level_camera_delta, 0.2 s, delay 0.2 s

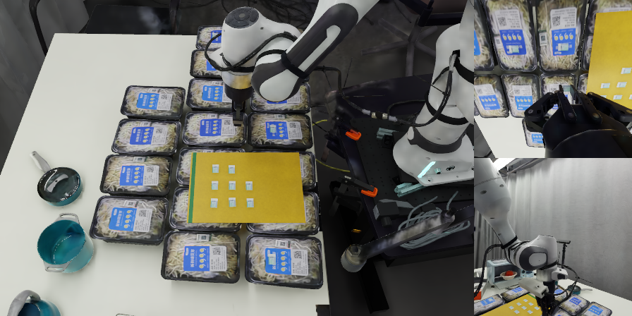R 4 907 718, -2 100 1, -4 1 -100, 24. Camera 1036, 0 84 55, 100 0 0

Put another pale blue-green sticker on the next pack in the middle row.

R453503640499499498476
